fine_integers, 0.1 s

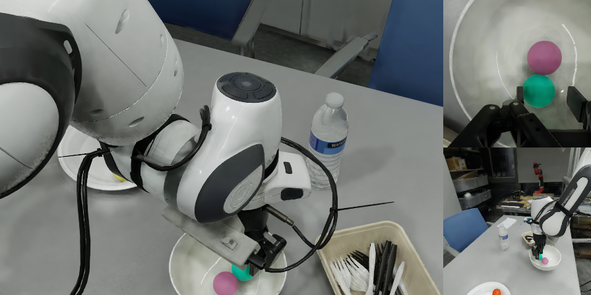R 544 -51 54, 0 0 -100, 2 100 0, 52. Camera 105 -353 835, 56 43 -71, 61 -79 0
54431,-5138,5448,-337,-31385,40,5232

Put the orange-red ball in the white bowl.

54290,-5032,5697,-350,-31373,35,5171
